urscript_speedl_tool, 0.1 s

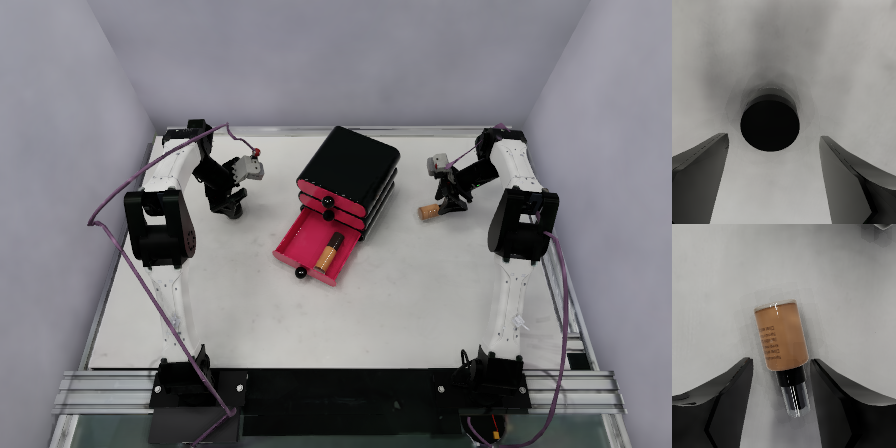R 273 906 606, -71 71 -5, -5 1 100, 41. L -284 904 612, 40 91 8, 25 -2 -97, 71. Camera 965, 0 86 51, 100 0 0

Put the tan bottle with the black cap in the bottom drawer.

speedl(in_tool([0.000, 0.000, 0.000, -0.04, 0.01, 0.02]), a=5) # right
rq_move(140) # right
speedl(in_tool([0.000, 0.000, 0.000, 0.00, 0.00, 0.00]), a=5) # left
rq_move(50) # left
